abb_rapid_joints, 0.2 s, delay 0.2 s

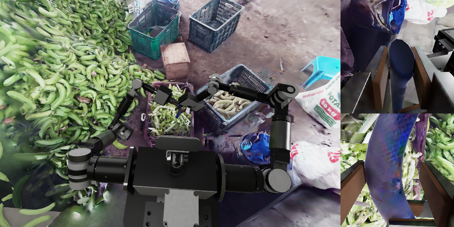R joints 10 80 -3 -84 110 57 -109, 437 -12 469, 1 57 -83, 0 83 57, 42. L joints -131 -99 120 -86 -81 86 -46, 482 -7 466, -31 -90 -29, 1 -31 95, 17. Camera -198 18 1527, 50 2 -87, 6 -100 1
T_ROB_R: MoveAbsJ [9.7,80.3,-2.8,-84.2,109.9,56.7,-108.8], vmax, fine, tool0;
T_ROB_R: g_MoveTo 42.1;
T_ROB_L: MoveAbsJ [-131.5,-99.3,119.5,-86.3,-81.2,85.8,-46.2], vmax, fine, tool0;
T_ROB_L: g_MoveTo 17.4;

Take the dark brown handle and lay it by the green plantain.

T_ROB_R: g_MoveTo 39.4;
T_ROB_L: g_MoveTo 10.3;
